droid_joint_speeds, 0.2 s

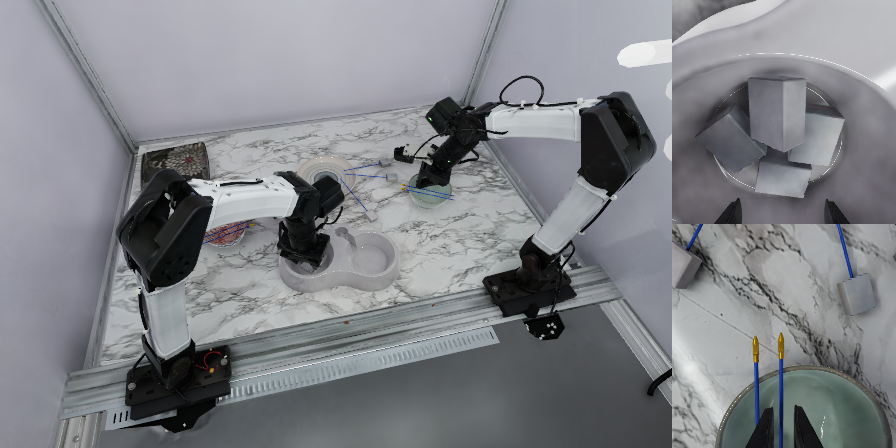R joints 22 91 60 -40 -12 -34, 306 -243 86, 22 30 -93, 84 -54 3, 12. L joints -60 109 75 -56 1 -25, 171 99 48, 0 -2 -100, -58 -82 2, 47. Camera -263 151 768, 58 -16 -80, -27 -96 0

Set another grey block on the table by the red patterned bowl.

[0.00, 0.00, 0.00, 0.00, 0.00, 0.00, 0.88, 0.00, -0.02, -0.03, 0.03, 0.01, 0.00, 0.51]
